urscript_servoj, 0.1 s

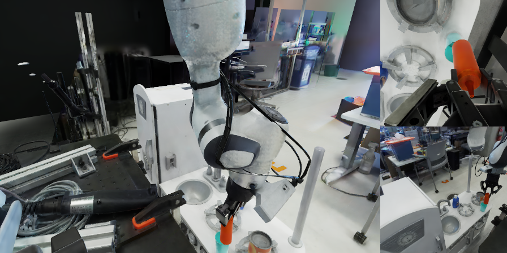R joints -24 60 12 -108 0 159 -124, 530 -74 162, -9 21 -97, -95 -30 2, 32. Camera 222 -418 647, 44 80 -41, 88 -48 0
servoj([-0.4206, 1.0431, 0.2009, -1.8891, -0.0085, 2.7718, -2.1673])
rq_move(161)

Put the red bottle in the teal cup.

servoj([-0.4400, 1.0309, 0.2298, -1.9048, -0.0133, 2.7730, -2.1992])
rq_move(254)
